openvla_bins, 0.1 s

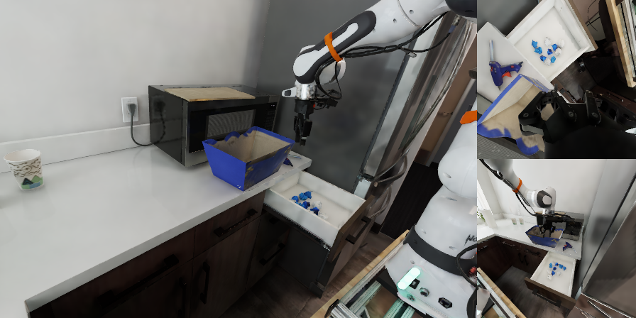R 247 -70 930, -4 95 32, 7 32 -95, 54. Camera 496, 13 -90 -43

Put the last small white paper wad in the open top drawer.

110 127 122 128 113 122 156
